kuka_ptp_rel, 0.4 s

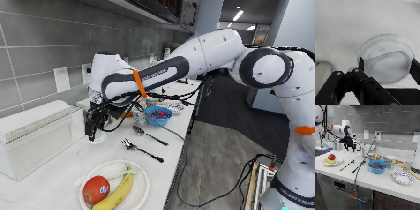R joints 20 40 9 -76 -7 127 3, 700 342 88, 15 7 -99, -45 89 0, 70. Camera 202 643 491, 51 -76 -40, -79 -60 11

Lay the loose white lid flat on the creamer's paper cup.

PTP_REL {A1 0.03, A2 -0.07, A3 -0.08, A4 -0.14, A5 0.05, A6 0.10, A7 -0.04}
GRIP(69.7)
